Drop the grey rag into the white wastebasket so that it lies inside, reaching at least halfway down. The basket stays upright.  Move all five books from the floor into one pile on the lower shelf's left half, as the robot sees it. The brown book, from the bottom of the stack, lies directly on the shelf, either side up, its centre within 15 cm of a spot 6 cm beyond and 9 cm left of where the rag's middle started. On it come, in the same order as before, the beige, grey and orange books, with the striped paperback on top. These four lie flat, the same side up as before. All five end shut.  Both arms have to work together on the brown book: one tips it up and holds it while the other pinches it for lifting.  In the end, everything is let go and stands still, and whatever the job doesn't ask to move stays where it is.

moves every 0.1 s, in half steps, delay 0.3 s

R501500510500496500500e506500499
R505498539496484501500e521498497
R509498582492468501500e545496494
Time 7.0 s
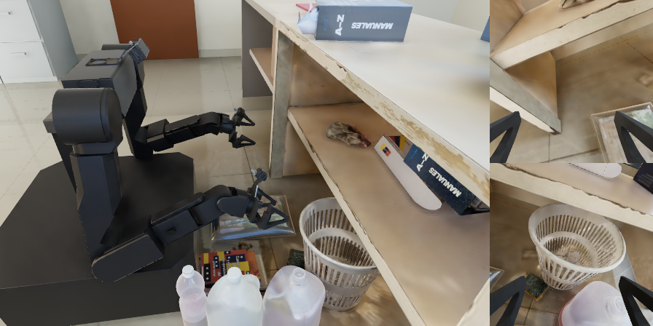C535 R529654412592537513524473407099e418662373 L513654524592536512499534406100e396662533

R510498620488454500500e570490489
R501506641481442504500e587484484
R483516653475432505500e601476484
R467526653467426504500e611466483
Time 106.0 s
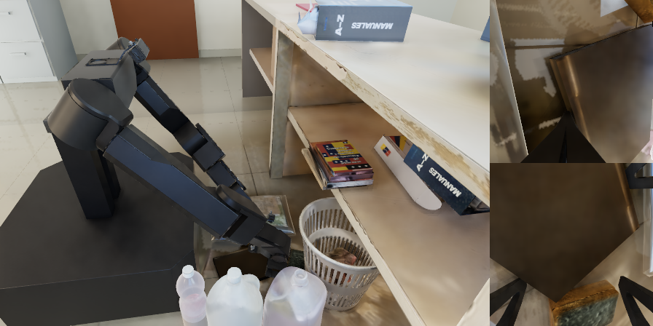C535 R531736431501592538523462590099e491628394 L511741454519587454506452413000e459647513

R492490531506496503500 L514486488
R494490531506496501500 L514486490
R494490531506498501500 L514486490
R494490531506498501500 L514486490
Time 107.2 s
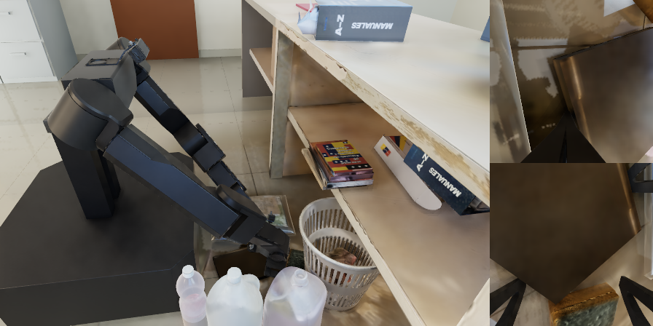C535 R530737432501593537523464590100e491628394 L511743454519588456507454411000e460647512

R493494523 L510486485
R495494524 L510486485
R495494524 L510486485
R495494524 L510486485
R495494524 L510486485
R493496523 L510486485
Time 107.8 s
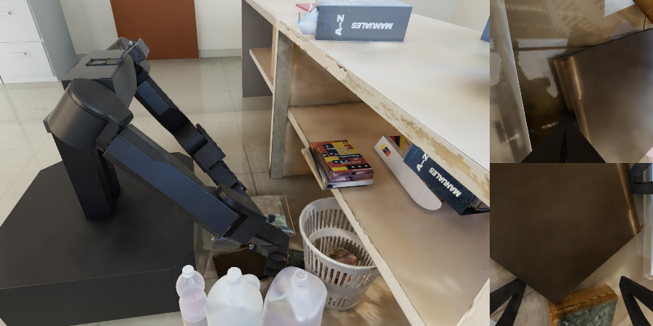C535 R530737432500593537523464590100e491628394 L511742455519588456507454411000e460647512

R493496523 L510486485
R495494524 L510486485
R494494525 L510486483
R492494527 L511484481
R490492529 L511480479
R490488531 L511474477
R492480529506498501500 L509468475497504495500
R492474527508496501500 L510462473495504495500
R491468525508496501500 L508456471493504495500
R489466523506498501500 L506452471493504495500
R487458524508498503500 L502446470490504497500
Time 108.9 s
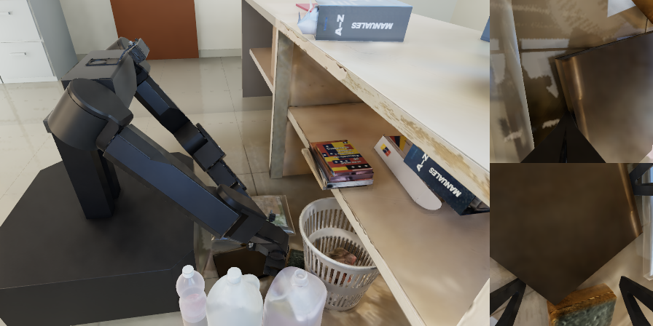C535 R530736433501593536523465591100e491627392 L511741456519589458508457410000e460646514

R485454522508498503500 L500442470490506497500
R485450522508496501500 L498440471491506495500
R485448522508496501500 L496440471493504495500
R483448520508498503500 L492438471493504495500
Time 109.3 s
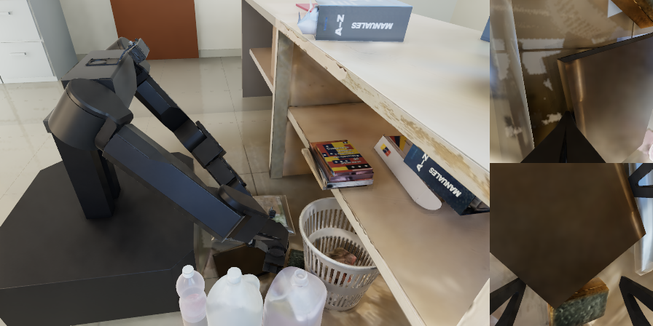C535 R529731432501593536523465591100e493623387 L511736455519589459508457410000e459646518

R481446520507496505500 L488438468490506497500
R479444519507496505500 L486438470490506497500
R479444519508496503500 L486438470492504497500
R477446517507496505500 L482440469492504497500
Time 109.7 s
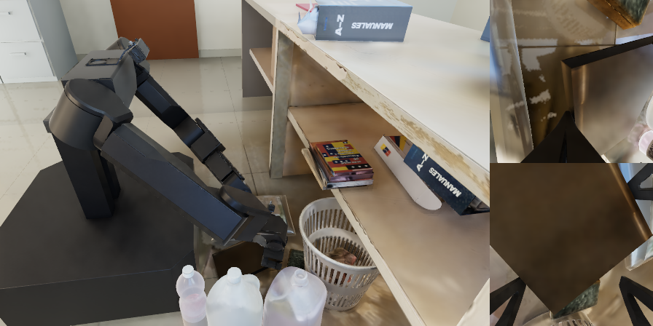C535 R527723432500594535523466591100e494617380 L510728455519589459508457410000e458646524

R476446515507496507500 L480442469491506495500
R475450517505494507500 L476444468490506497500
R474452517505494507500 L472448470492506499500
R472454514505494509500 L470452470492506497500
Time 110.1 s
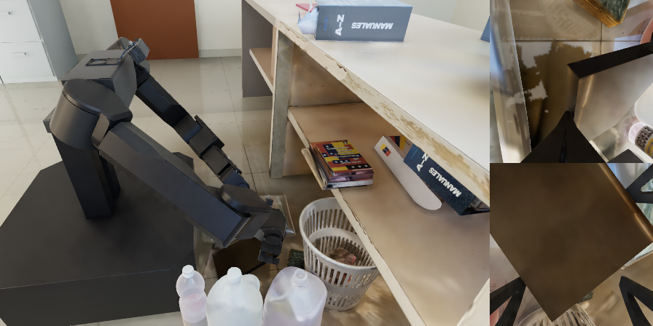C535 R524716430497594535524467591101e495612374 L507720454520589459508456410000e457645528

R472454512505494509500 L468454469492506497500
R472456512505494507500 L464458469492504499500
R470458512505496507500 L462462469492504499500
R468460512505496509500 L458464468492506499500
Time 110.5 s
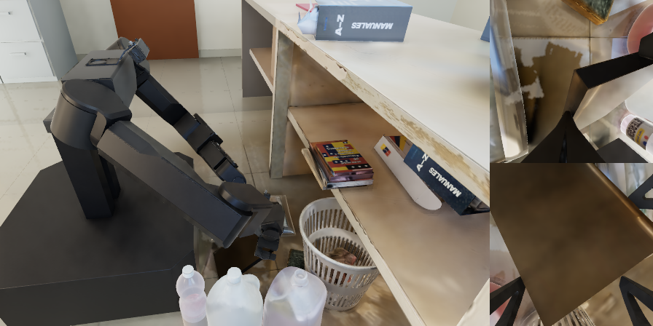C535 R520709429492594533523470592101e495607370 L505713453520589458507456410000e456644531

R468462510505494509500 L456466468492506501500
R470464510505494507500 L458468468492506499500
R469468508505496507500 L460470466492506499500
R471474508505496507500 L460474468492506499500
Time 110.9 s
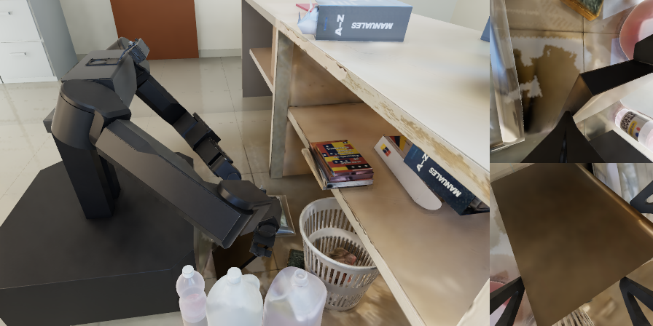C535 R515704428487594531523472593101e495604367 L501707451521589458508456410000e455645533

R474478511505496507500 L464478469492506499500
R476480511505498507500 L468480471492506499500
R479480509505498505500 L472480472494506499500
R479480509505496505500 L472480472494506499500
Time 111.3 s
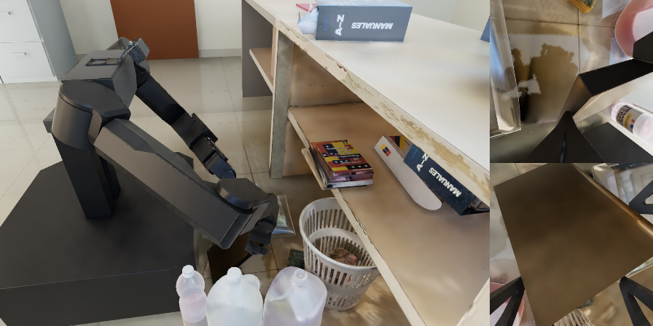C535 R511701427483594531522473594101e495601365 L497704450521588458508456411000e453645533

R481480509505496505500e503484496 L470482472492506499500
R483482510505498505500 L474484472492506499500
R486486512 L479484475492506499500
R492486517506500501500 L483490479494504499500
